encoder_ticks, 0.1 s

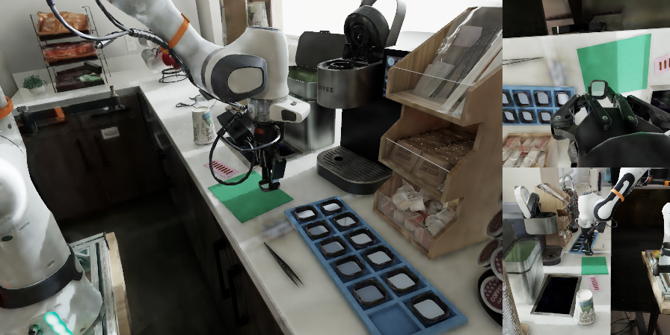R joints 8 5 -3 -137 2 140 9, 490 40 58, -3 2 -100, 12 99 1, 41. Camera 193 -551 468, 34 80 -49, 89 -44 -9
2135,2100,2008,492,2071,3646,2148,41

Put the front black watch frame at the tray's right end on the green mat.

2166,2093,2032,485,2042,3662,2237,1
